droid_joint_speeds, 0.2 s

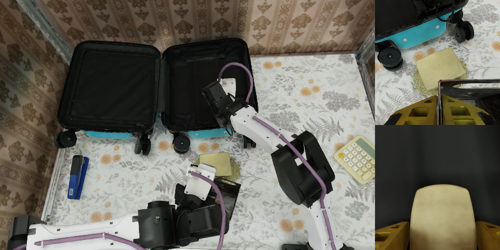R joints 33 129 97 -27 25 27, 481 -52 55, 62 -9 -78, -2 -100 9, 57. L joints -82 77 62 -45 -42 -49, 170 21 201, 72 -24 -65, -31 -95 0, 2. Camera 14 -12 898, 41 11 -90, 5 -99 -10

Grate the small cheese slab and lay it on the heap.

[0.00, 0.01, 0.02, -0.01, 0.01, 0.03, 0.40, 0.00, 0.00, 0.00, 0.00, 0.00, 0.00, 1.00]
